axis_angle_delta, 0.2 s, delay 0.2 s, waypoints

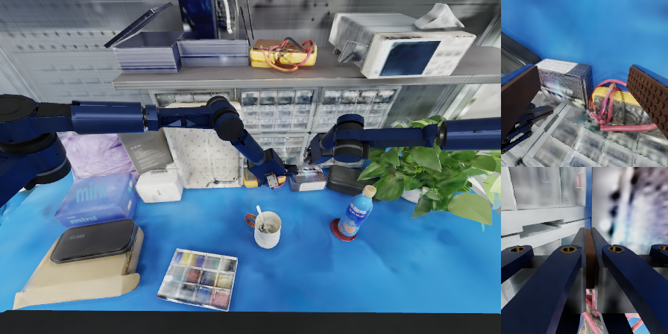R 641 -225 103, 54 6 -84, -84 -8 -54, 0. L 493 -109 127, 25 -49 -84, 5 87 -49, 73. Base. Camera 19 0 644, 73 1 -68, 1 -100 0

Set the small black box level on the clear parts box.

right position: 0.6 -0.6 -0.2
left position: -0.3 -0.4 -0.1; gripper: 7.5
base: 0.0 0.0 0.0
